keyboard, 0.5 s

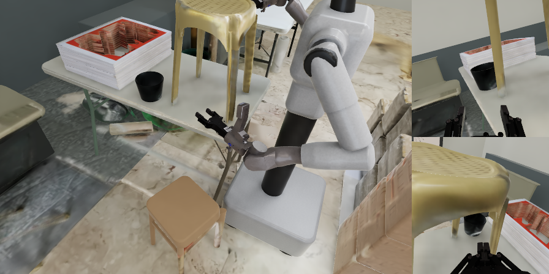R 155 381 1221, -87 19 -45, -49 -23 84, 0. L 22 629 775, -70 -14 70, 67 24 71, 55. Camera 1483, 3 70 71, 100 -5 0

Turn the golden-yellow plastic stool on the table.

R> r1 L> a27 r32 w42 k7 e5 j4
